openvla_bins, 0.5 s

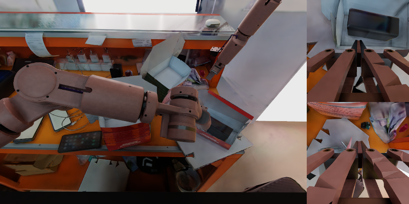R 231 -105 594, -15 47 87, 57 -68 47, 0. L 191 100 582, 39 35 85, 80 34 -50, 0. Base. Head 0 46. Camera 575, 0 -69 -72

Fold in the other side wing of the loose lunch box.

125 126 131 126 129 127 0 128 128 128 128 128 128 0 128 128 128 128 128
